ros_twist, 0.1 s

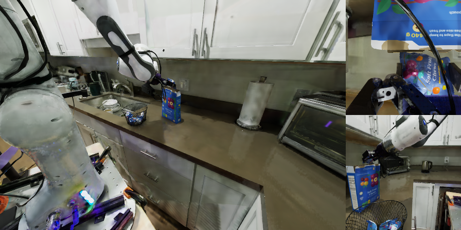R 603 147 279, 90 -13 -41, 15 99 0, 66. Camera 49 -421 448, 63 63 -45, 71 -70 1

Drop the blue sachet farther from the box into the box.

twist: {linear: {x: 0.001, y: 0.000, z: -0.028}, angular: {x: 0.00, y: 0.00, z: 0.00}}
gripper: {position: 0.039}
